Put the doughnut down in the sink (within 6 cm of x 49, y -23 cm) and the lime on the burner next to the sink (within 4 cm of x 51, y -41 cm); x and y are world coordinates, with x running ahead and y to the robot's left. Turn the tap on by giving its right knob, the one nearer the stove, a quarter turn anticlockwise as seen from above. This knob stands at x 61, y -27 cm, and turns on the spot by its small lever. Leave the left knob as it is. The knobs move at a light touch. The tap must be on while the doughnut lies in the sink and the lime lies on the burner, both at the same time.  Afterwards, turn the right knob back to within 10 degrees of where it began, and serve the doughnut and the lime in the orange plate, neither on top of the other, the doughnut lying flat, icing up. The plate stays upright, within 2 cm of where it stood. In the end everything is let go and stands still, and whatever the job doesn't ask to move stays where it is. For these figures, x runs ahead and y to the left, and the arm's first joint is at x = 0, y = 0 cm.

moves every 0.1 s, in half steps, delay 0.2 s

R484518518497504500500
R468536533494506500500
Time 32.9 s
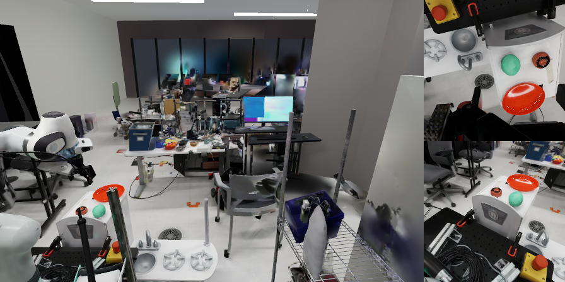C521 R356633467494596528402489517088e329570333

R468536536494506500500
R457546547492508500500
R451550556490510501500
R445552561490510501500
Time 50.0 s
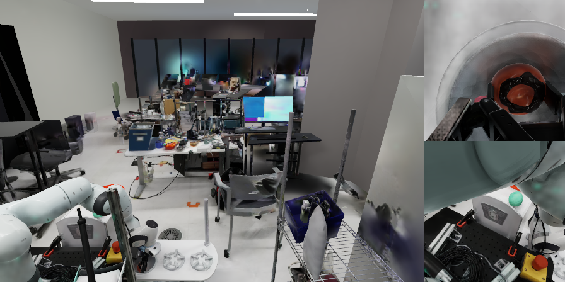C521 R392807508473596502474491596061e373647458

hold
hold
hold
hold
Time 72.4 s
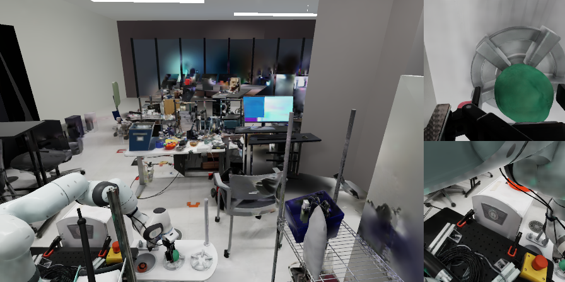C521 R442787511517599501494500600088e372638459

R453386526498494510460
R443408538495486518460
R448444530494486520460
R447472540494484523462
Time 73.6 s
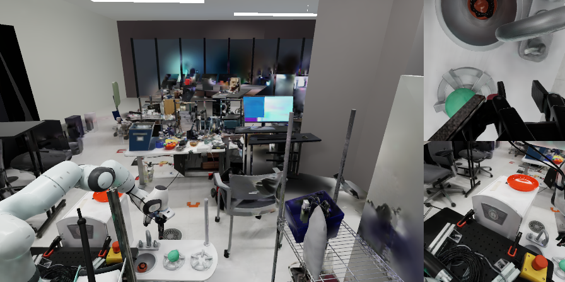C521 R419766530491600497474500597038e370624461

R486536541501494513500
R492530535501494510500
R498524530500496508500
R501522527501496507500
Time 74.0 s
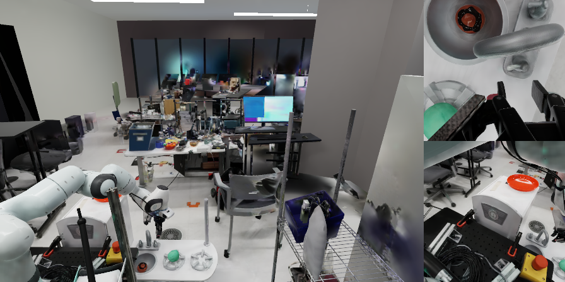C521 R413770535483599496469498595038e371631461

R504520524501498507500
R502520523501498507500
R501520521500498506500
R502520520
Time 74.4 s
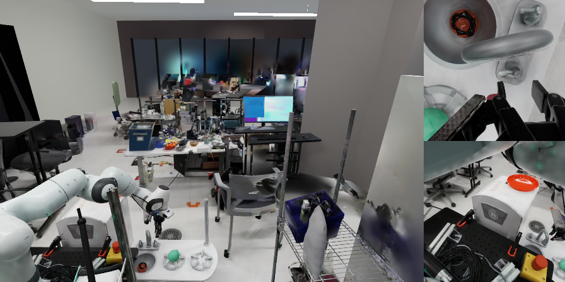C521 R410771538480598495467498594038e371636460

R507518516
R508516511
R511512509
R511510506
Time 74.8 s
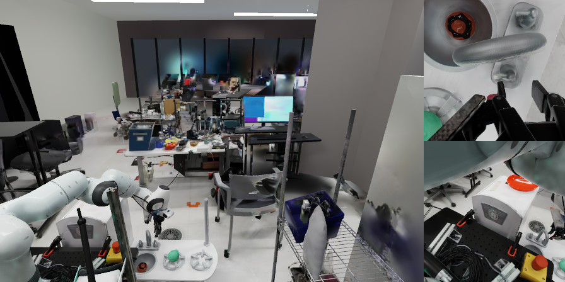C521 R409772540478598495466497594038e371639460

R511510506
R511510506
R511508509
R512502513
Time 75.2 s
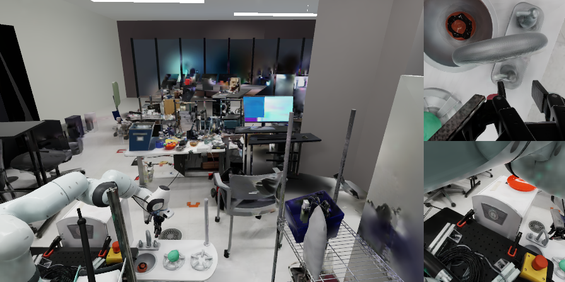C521 R409773539478597494465498594038e371640460

R510494516
R505490514
R501492510
R499496504
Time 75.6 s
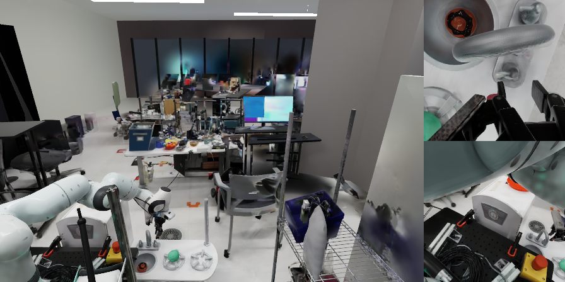C521 R410774540478597495466497594038e372643459

hold
hold
hold
hold
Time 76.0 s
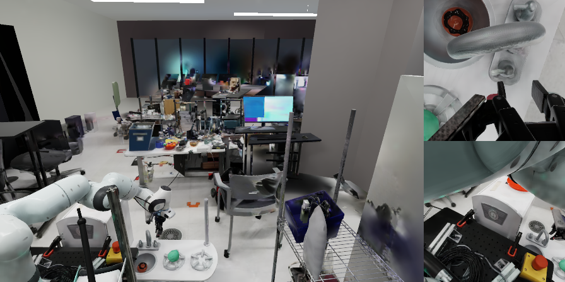C521 R411773541478597496467497594038e372644459

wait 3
R486508491500498503500
R473516484
R461526477500498506500
R454532472500498506500
R462532478
